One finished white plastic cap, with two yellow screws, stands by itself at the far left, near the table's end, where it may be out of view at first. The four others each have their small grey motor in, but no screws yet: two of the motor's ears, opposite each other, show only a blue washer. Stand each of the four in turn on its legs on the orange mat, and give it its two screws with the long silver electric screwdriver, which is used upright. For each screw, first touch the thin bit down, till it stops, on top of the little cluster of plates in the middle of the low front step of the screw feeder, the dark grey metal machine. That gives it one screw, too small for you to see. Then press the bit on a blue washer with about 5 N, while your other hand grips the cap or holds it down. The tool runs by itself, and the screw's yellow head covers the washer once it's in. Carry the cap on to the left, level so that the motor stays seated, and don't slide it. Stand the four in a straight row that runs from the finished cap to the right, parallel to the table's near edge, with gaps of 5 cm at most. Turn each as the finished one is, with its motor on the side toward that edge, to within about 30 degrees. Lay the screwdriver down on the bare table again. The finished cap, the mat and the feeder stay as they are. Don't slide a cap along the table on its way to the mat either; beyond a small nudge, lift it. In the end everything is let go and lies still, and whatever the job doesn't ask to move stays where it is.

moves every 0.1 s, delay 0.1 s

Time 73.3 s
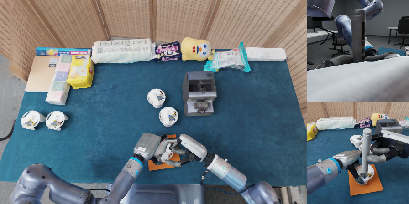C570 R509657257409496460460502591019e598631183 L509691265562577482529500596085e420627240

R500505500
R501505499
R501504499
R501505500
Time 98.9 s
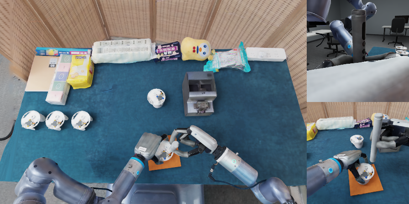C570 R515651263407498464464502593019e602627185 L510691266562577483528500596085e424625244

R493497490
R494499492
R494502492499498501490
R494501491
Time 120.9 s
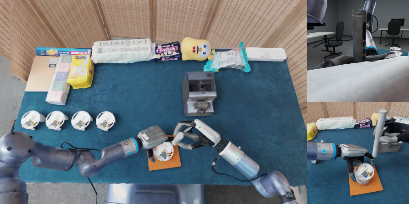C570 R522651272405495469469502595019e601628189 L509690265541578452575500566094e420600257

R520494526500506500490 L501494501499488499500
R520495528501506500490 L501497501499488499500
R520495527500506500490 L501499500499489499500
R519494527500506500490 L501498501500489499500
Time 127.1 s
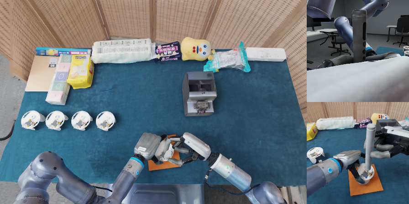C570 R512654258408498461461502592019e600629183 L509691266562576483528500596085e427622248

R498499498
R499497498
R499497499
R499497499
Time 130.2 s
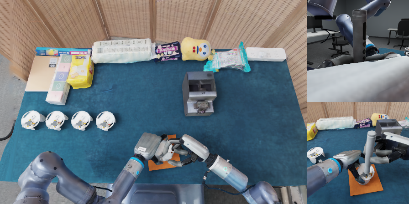C570 R511658257409495460460500591019e597631183 L509691266562576482528500596085e428622248

hold
R504493502
R508484505
R517485515501501496490
R524490522501503493490
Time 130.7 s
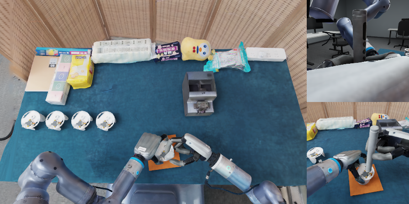C570 R515654259409496460460501591019e601628184 L509691266562576482528500596085e428622248

R518495517501503494490
R519500515502503490490 L500498500
R525503517502505485490 L500495500
R532507519502507482490 L498491502500501501490
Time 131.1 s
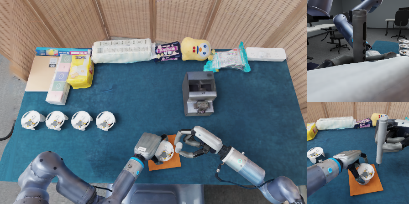C570 R524653266407510465466506594019e607621186 L509691265561577482528501596085e427621248

R533509515502507482490 L497488505
R520506509501504489490 L498492504
R520507508501504490490 L495494506501502499490
R527510510501505486490 L491492510
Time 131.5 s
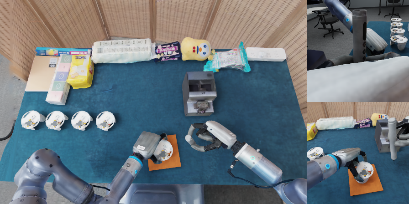C570 R534656270408529472474511596019e613612186 L508688266561577481530501596085e425618250

R521508508501504489490 L492494509
R521509507501503489490 L490495509500502500490
R525512509501504486490 L485495513500503499490
R522510510501504489490 L487496514
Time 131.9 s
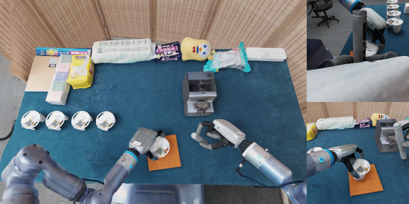C570 R545661273413545478483514598019e616604186 L503687271561576479532500595085e421612252

R521510509501504489490 L486498513501502501490
R527513510501505487490 L483497515500503500490
R524511510501504489490 L483497515
R523511510501504489490 L485498513501503500490
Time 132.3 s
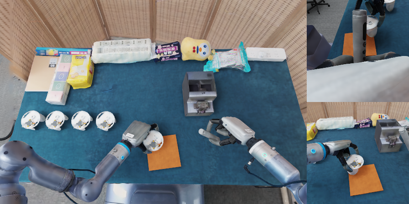C570 R554665277420558484491516598019e618598189 L497686277560577478534500594085e415605253

R527514511502504487490 L484499515500504500490
R525512511502504488490 L482499516501503501490
R524512511501504489490 L484499513
R528514512501504487490 L483499514501503500490
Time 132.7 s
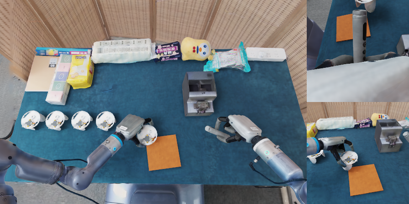C570 R564671280430571488500516599019e619594193 L491686283560576475538501593085e411598253

R527514511501504488490 L484499514501503501490
R524515512502505486490 L481500517501503501490
R522518513502506483490 L478500519501504500490
R518519513502507483490 L474501522502504501490
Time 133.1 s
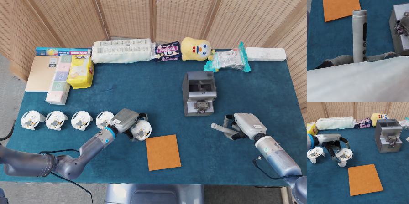C570 R575678284446584494510514599019e618592201 L483686290559576473541501591085e408595251

R516520513502507483490 L477502520501504501490
R514522512501507483490e485512536 L481504516501504501490
R514524512501507483490e482517534 L484506513502504501490
R516525513502506483490 L489508508501503501490
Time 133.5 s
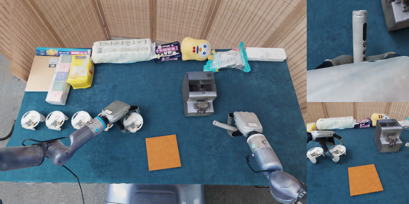C570 R582688289469595499523508597019e614597213 L475688298558576471545500589085e406593250

R513524511502505486490 L494508504
R509518507501504490490 L498505501
R505516505501503492490 L500503500
R504515505501503493490 L501503500501502500490
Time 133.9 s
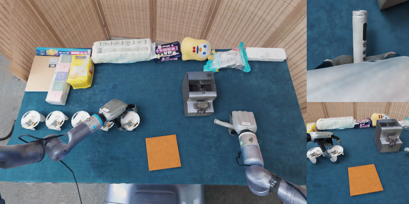C570 R587696292486599502530503595019e608606220 L473690299557577470546501589085e406595251

R502513504500502494490 L502502500
R502510504500501495490 L502501500
R502509503500501496490 L503500500
R502506502501501496490 L503500500
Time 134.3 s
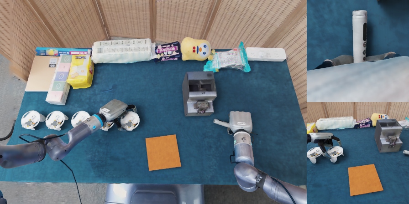C570 R588701293492600501532501595019e603611222 L472692299556577470547500588085e407596251

R501505502 L503500500
R500505502500500498490 L502501500
R500505502500501498490 L502501500
R500506502 L502501499
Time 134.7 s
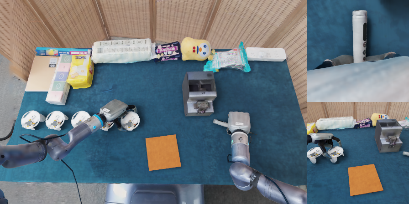C570 R588703293495600502533500594019e601613223 L472693299556577470547500588085e407597251

R501504501 L502500499
L503500500
L503500500
L502500499
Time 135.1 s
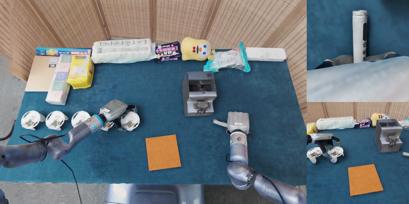C570 R588704294496600502534500594019e600615223 L472693299556577470547500588085e407597251

L502500499
L502500499
L502500499
L503500499
L503500499
R500500500500500499522 L502500499500500500520
R500499500500500499522 L502500499500501500520
R500498500500500500515 L502499499500501500511
R500497499500500500505 L502499500
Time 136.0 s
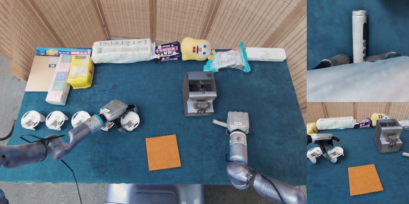C570 R588704294497600502534499594030e600614223 L473693299556577470548500588094e407597251

R500493499 L502493500
R501489499 L501488500
R502485500 L500482501
R501483501 L499479501
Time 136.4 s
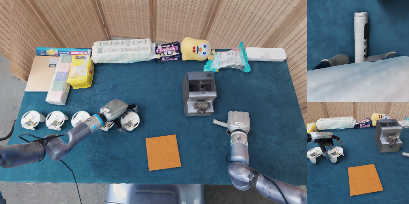C570 R588700293497600502533499594030e602612223 L473689298556577469548500588094e406593251

R509485501 L497481500
R515489501 L496486498
R518492500 L496490497
R514494500 L496492498
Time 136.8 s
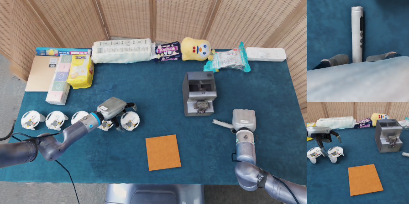C570 R592695294497600502533499594030e605607223 L472683298556577469548500588094e405588250

R511495500 L496494498
R508497500 L496495498
R507497499 L497496499
R507497499 L497496499
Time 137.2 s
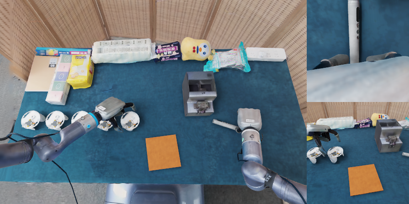C570 R596693294497600502533499594030e607605222 L471680297556577469548500588094e404585250

R507497500 L497496499
R506498500 L497496499
R505498499 L497497499
R504499499 L497498499
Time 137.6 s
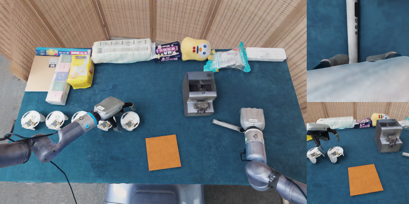C570 R598692294497600502533499594030e608603221 L471679297556577469548500588094e403584250

L498499499
hold
hold
hold
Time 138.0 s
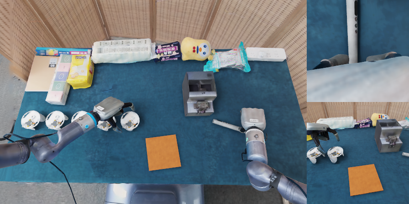C570 R598692294497600502533499594030e608603221 L471679297556577469548500588094e403584249

hold
hold
hold
hold
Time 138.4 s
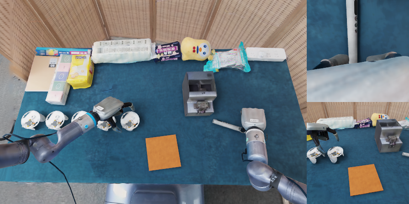C570 R598692294497600502534499594030e608603221 L470679297556577470548500588094e403584249

hold
hold
hold
hold
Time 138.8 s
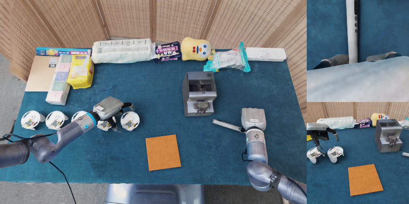C570 R598692294497600502534499594030e608603221 L470679297556577470548500588094e403584249

hold
hold
hold
hold
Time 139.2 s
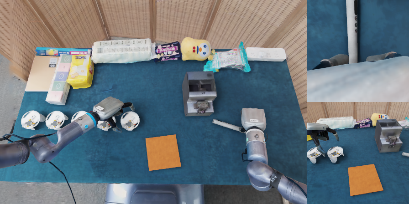C570 R598692294497600502534499594030e608603221 L470679297556577470548500588094e403584249

done
